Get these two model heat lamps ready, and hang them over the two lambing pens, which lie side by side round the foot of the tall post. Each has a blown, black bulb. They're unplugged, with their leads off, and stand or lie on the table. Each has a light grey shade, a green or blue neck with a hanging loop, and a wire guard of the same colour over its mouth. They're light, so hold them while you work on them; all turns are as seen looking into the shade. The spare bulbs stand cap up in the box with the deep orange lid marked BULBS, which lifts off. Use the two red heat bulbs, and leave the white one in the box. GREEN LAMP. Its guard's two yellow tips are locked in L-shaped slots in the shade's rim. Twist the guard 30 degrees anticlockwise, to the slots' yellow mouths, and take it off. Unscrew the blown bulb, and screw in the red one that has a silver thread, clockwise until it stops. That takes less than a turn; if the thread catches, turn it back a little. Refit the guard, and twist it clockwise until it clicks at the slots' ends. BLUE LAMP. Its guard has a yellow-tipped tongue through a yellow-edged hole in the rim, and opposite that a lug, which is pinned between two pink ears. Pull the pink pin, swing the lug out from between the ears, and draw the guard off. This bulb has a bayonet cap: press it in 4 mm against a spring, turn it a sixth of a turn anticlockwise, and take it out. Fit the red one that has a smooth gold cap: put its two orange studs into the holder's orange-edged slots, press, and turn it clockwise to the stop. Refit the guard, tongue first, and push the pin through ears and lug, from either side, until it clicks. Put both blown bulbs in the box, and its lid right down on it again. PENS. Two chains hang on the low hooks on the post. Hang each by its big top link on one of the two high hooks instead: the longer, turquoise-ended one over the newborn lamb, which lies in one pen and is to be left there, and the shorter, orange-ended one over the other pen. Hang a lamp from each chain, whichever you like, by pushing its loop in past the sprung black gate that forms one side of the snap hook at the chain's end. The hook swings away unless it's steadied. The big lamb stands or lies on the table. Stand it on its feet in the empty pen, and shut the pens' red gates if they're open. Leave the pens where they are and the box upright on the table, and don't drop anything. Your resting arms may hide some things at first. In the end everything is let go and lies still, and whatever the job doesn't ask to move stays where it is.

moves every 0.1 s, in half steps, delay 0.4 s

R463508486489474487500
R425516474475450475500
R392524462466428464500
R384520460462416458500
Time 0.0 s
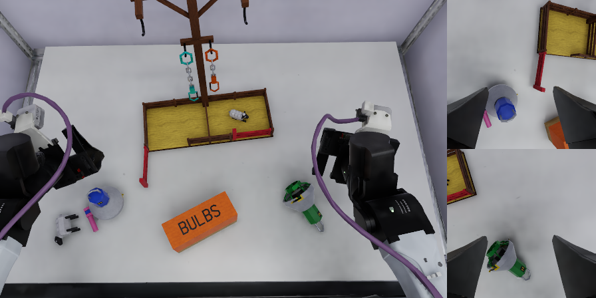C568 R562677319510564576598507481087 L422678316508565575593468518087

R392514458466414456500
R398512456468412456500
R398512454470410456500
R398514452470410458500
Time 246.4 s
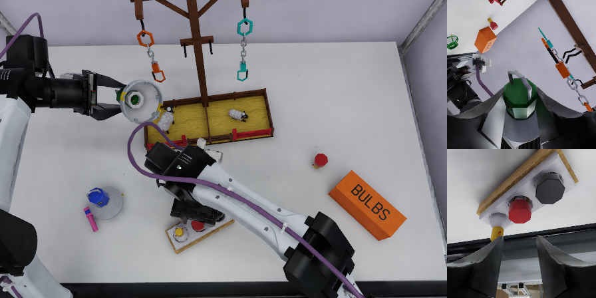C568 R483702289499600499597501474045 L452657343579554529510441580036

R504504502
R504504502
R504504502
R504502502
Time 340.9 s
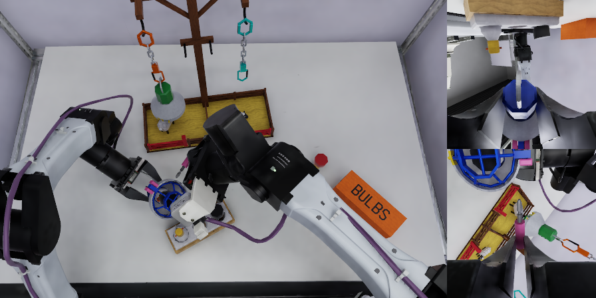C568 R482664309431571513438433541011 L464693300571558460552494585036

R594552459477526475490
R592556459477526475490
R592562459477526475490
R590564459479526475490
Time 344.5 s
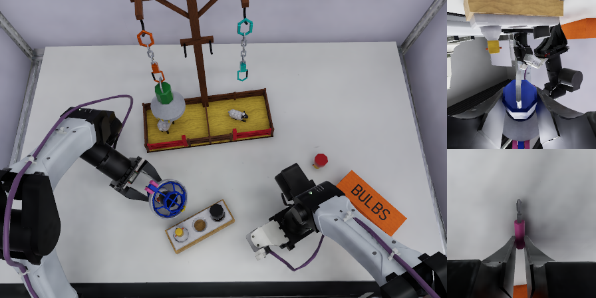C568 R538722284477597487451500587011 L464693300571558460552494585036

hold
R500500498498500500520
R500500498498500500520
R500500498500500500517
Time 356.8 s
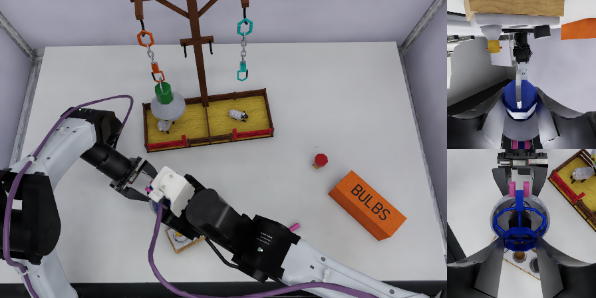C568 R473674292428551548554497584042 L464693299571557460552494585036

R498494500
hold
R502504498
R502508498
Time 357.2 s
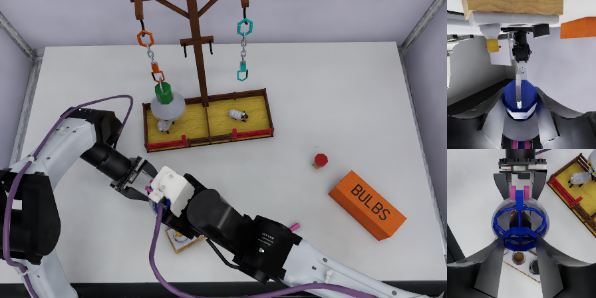C568 R472672293427548548553496584042 L464692300572557460552494585036

R504512498
R504510498 L498504500
R504510498 L498504500
R504510498 L498504500
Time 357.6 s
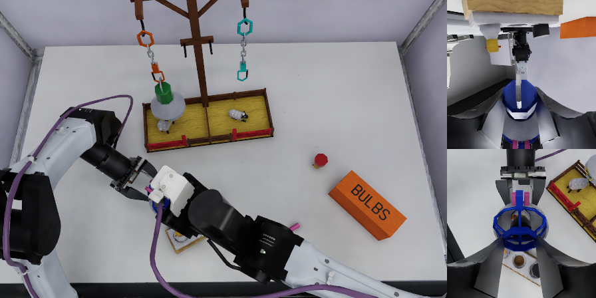C568 R472670293426545549553496584042 L464692300572557460552494585036

R502510498 L498504500
R502510498 L498504500
R504510498
R502510498
R525486483
R546460468
R577476476481516489490
R599500491465532484490
R605554514443548475490
R607592530432558468490
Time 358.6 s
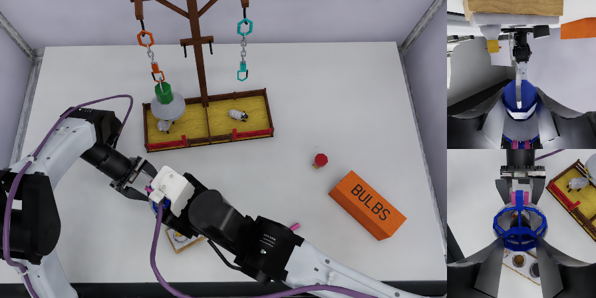C568 R473669292426546549553496584042 L464693300572557460552494585036

R608608534426566468490
R603616530422570468490
R601612523423572472490
R599602519425574476490
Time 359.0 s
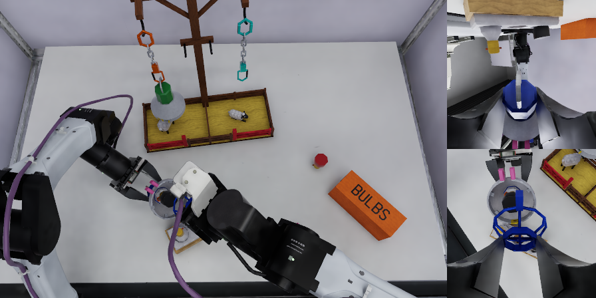C568 R485668291434556550563504578042 L464693300571558460552494585036

R595596517427576478490
R591592515429576480490
R589590513431578480490
R590590509431578480490
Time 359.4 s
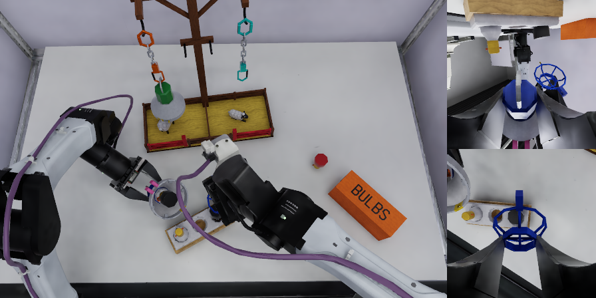C568 R501684298462581545586514549042 L464693300571558460552494585036

R580590504437574481490
R570590502443566483490
R545586490459546488490
R525580487472530494490
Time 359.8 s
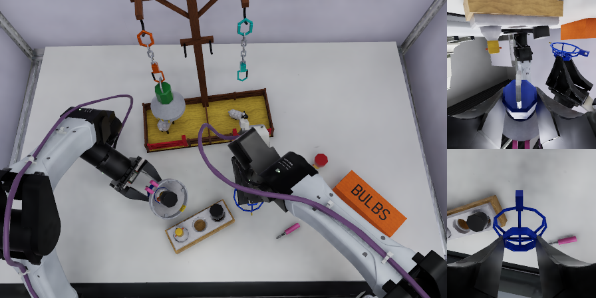C568 R515699304485595528599512509042 L464693300571558460552494585036

R509552484482516499490
R505534482486510499490
R503522484488508499490
R505518484488506499490
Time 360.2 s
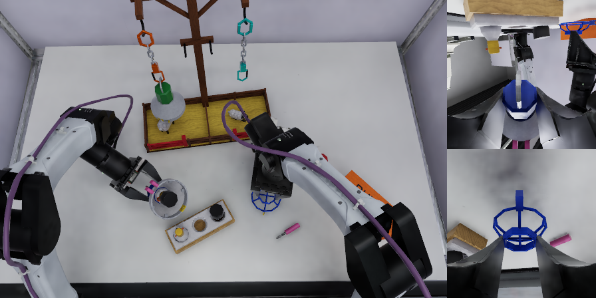C568 R526713307499600508598503478042 L464693300571558460552494585036

R509518482486506497490
R509518480486506497490
R507516478486504497490
R507510484490504497490
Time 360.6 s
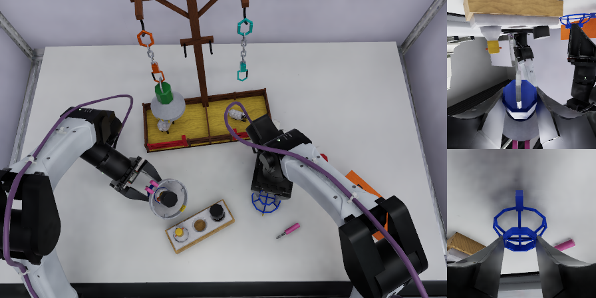C568 R526717308499600507597503475042 L464693300571558460552494585036

R507504486492502498490
R506500492
R506500492
R506500492
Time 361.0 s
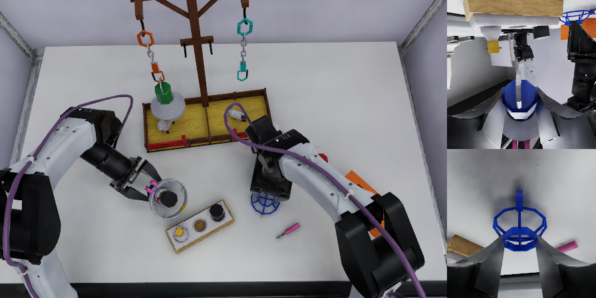C568 R525719307499600505596503474042 L464693300571558460552494585036

R506500492
R504500494
R504500496
hold
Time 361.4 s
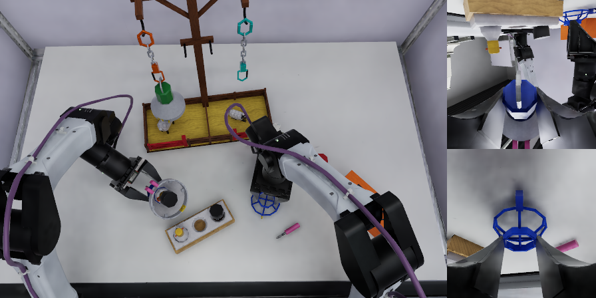C568 R526719306499600504596502473042 L464693300571558460552494585036

hold
hold
R500500500500500500519
R500500502500500500519
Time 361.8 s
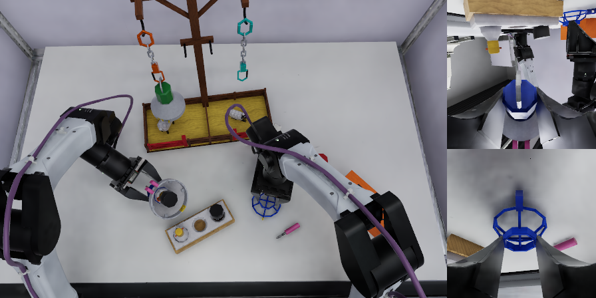C568 R526719305499600502596501473042 L464693300571558460552494585036

R500500502502500500519
R495498510
R493494514508500504500
R493494514508500504500
R493494514508500504500
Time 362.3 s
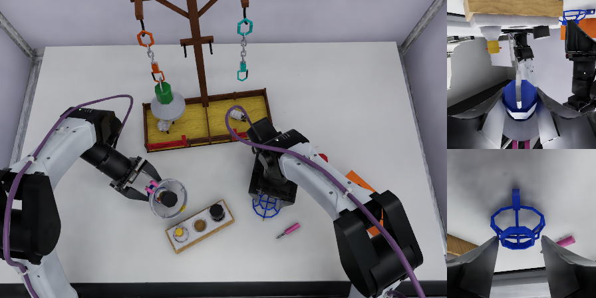C568 R527719304501600499596499473058 L464693300571558460552494585036

R493456512508500502500
R495418510506500502500
R490378505508494502500
R484346501510490503500
R465344482518470505496
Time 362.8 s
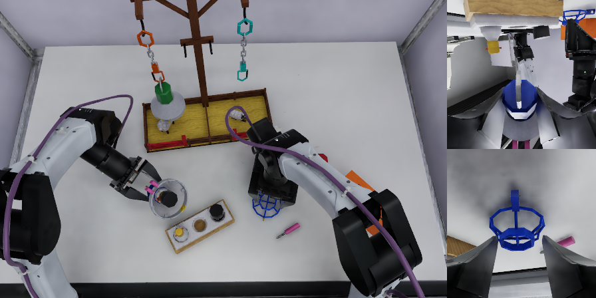C568 R527720304501600499596499473060 L464693300571558460552494585036

R450354463522452505500
R427372448530430506494
R415380449538420508500
R408388461547416511500
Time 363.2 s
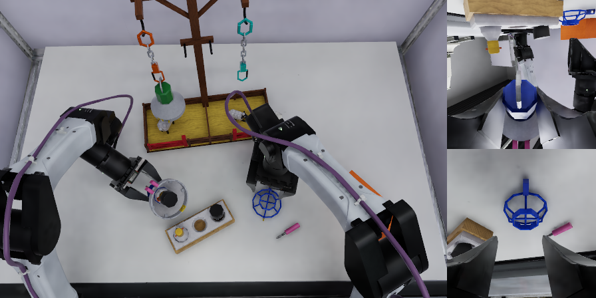C568 R524705308498600505596504473060 L464693300571558460552494585036

R406390467553414513500
R399396473557412515500
R391398480563412519500
R383404486567412522495
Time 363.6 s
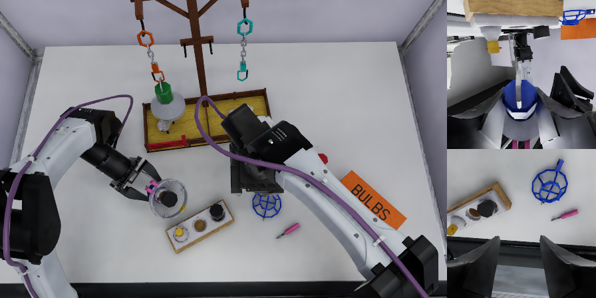C568 R511686302488598517599511504054 L464693300571558460552494585036

R379408487571414524495
R382442492569422528500
R388476494565428528500
R413512511549452521500
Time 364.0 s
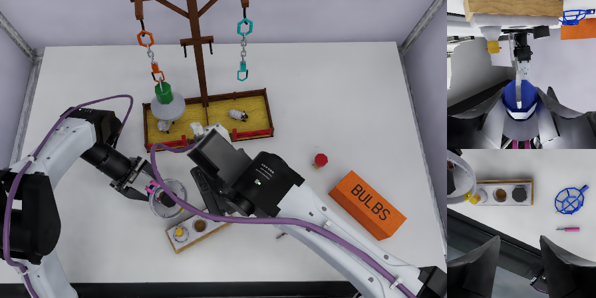C568 R496674294472591529587512548053 L464693300571558460552494585036

R424524532535472518500
R427518546525486517500
R429524546517492515500
R444522535514494509500
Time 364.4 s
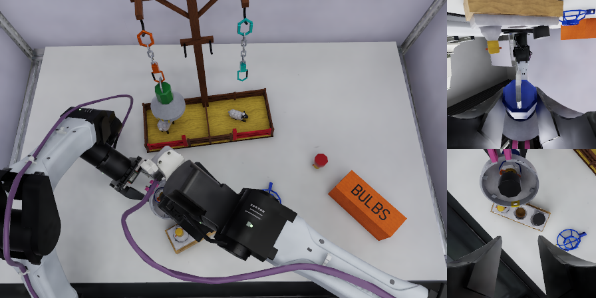C568 R482670289451580536562503578049 L464693300571558460552494585036

R461514522510494507500
R473500513510494507500
R479492509508496506500
R482494507508496506500
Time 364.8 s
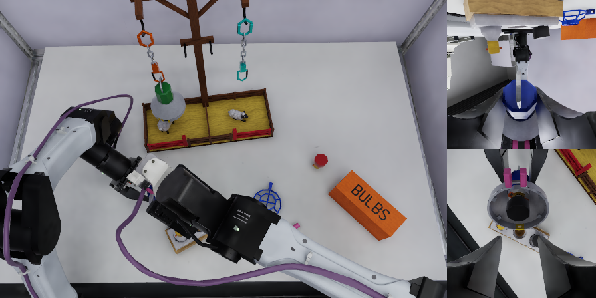C568 R474675292445574539556498583049 L464693300571558460552494585036

R484496505506496504500
R486498505506496504500
R492500504
R494504504
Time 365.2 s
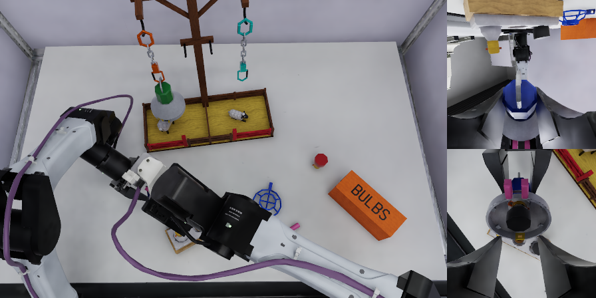C568 R472676294444573539555498583049 L464693300571558460552494585036

R498504502
hold
hold
hold
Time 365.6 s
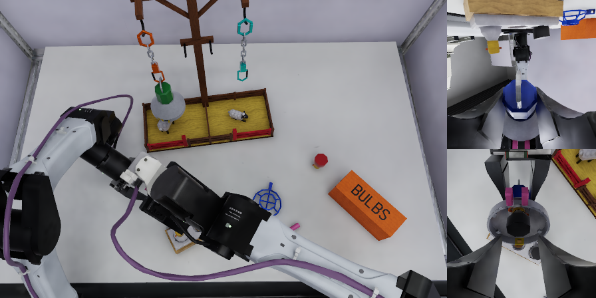C568 R471675295442570541555497584049 L464693300571558460552494585036

hold
hold
R496506500
R492512504500500498500
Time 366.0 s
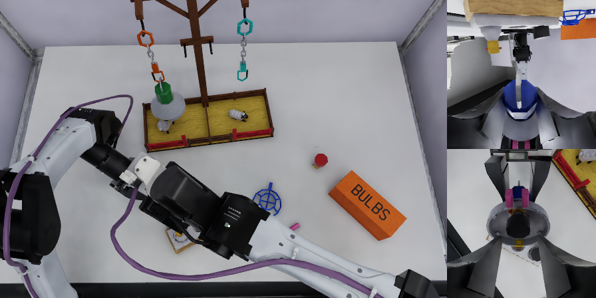C568 R470676295442570541554496584049 L464693300571558460552494585036

R488516505
R486516507500498498500
R486508507
R486502507504498500500
R484498507
R481496509
R484492507
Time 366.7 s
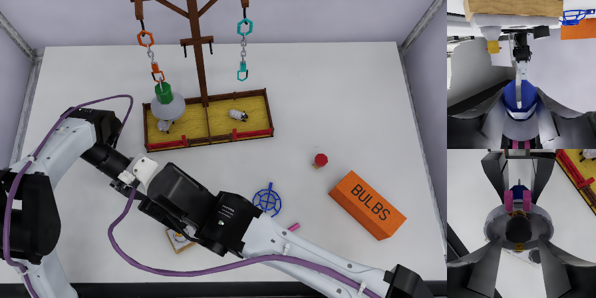C568 R469679295443572540554496584049 L464693300571558460552494585036

R488490505
R490488503 L500496498
R492488502 L500496498
R492486502 L500496498
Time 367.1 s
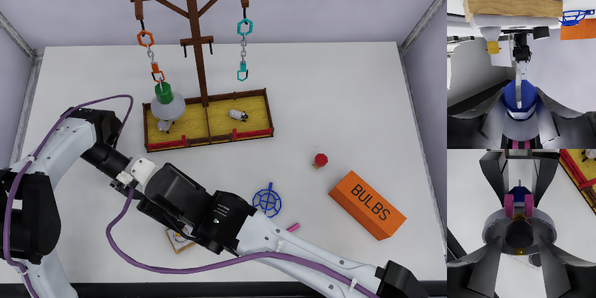C568 R468682296444573540553495584049 L464693300571558460552494585036

R492486502 L500496498
R492488502 L500496498
R492488502
R494488502
R496490502
R498494502
hold
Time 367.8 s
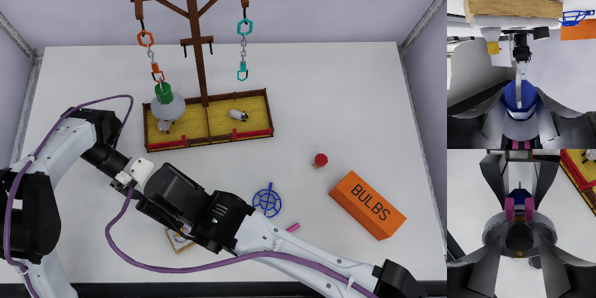C568 R468682296443572540553495584049 L464693300571558460552494585036

hold
hold
hold
R500500500500500500460
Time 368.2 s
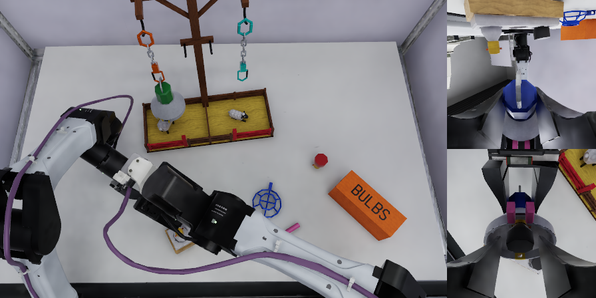C568 R467681297443571541553495584049 L464693300571558460552495585036

R500500500500500500460
R500500500500500500463
R500500500500500500469
R500500500500500500469
R500500500500500500469
hold
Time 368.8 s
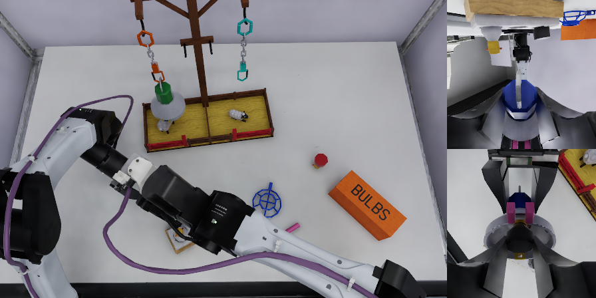C568 R467680297443571541553495584032 L464693300571558460552495585036

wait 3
R498504504
R496508506
R491512510
R491512510
R494510508
R498506506
R498506506
R498506506
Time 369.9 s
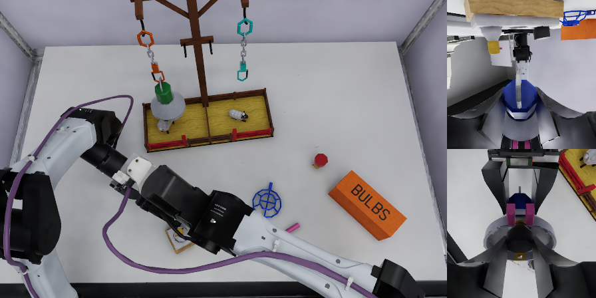C568 R466681297443571541553495584032 L464693300571558460552494585036

R498506506
R498504506
R498504504
R498506504
R498504500
R498504500
R498504498
R498504500
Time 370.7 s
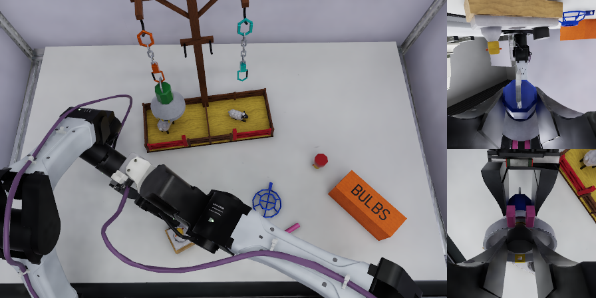C568 R466681297443571541553494585032 L463693300571558461552494585036

R496504496515478487490
R494504492533454474490
R494504492550436463490
R496504492561426455490 L502496496
R498504492565422453490 L502496496
R498504492567418452490 L502496496
R500504494567418452490 L502496496
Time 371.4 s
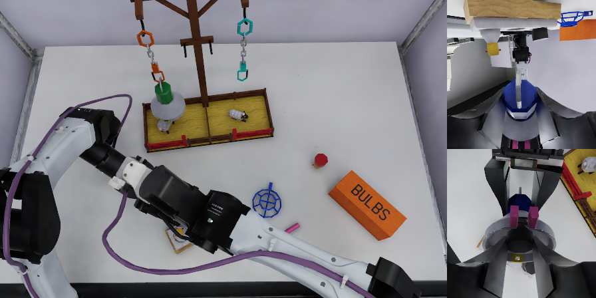C568 R466682298443571540544485589032 L463693300571558461552493585036

R502502494567416452490 L504492494
R504498494550438465490 L506490494
R504496494531460478490 L506490492494500498490
R513488489515480491490 L506490492494500498490
